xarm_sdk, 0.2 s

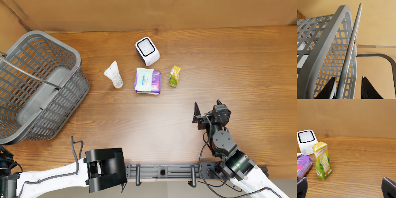R 247 -169 197, 98 9 -17, 9 -100 0, 85. L 92 555 317, 78 58 -25, 24 9 97, 26. Camera 28 35 899, 33 3 -94, -1 -100 -4
right.set_servo_cartesian([246.7, -169.4, 197.4, 178.5, -80.1, 6.8])
right.set_gripper_position(712)
left.set_servo_cartesian([92.0, 555.0, 316.5, 104.3, -4.2, 125.4])
left.set_gripper_position(219)

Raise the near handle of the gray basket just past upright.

right.set_servo_cartesian([246.7, -169.4, 197.5, 179.0, -80.1, 6.4])
right.set_gripper_position(719)
left.set_servo_cartesian([102.3, 562.8, 320.0, 104.6, -7.8, 124.8])
left.set_gripper_position(215)
